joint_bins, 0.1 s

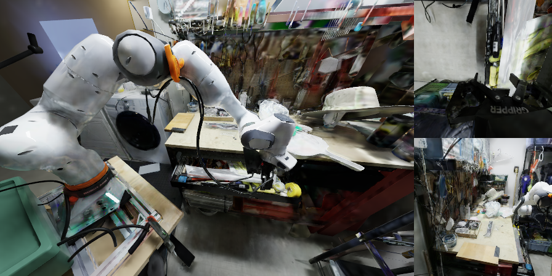R joints -29 51 -22 -89 23 135 1, 463 -513 -90, -3 0 -100, 88 47 -3, 88. Camera 30 -523 442, 64 49 -59, 59 -81 -2

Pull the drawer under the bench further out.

128 128 128 128 128 128 128 255
